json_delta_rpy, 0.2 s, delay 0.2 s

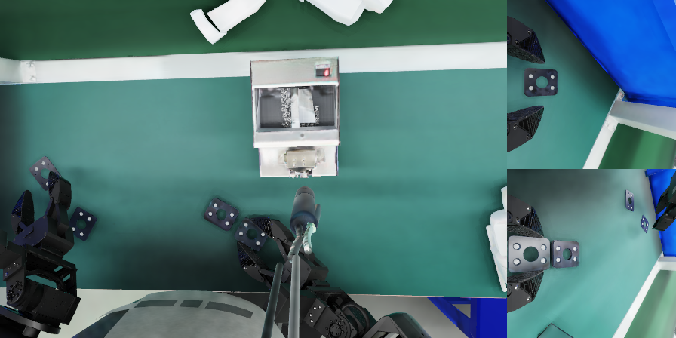R 85 -38 24, 39 67 -63, 86 -51 0, 44. L 179 340 46, 58 40 -71, 57 -82 0, 57. Camera 316 -147 853, -14 12 -98, -2 -99 -11

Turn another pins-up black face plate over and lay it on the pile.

{"right": {"position": {"x": 1.0, "y": 0.7, "z": -0.2}, "grip": 0.35}, "left": {"position": {"x": 0.6, "y": 0.0, "z": 0.2}}}
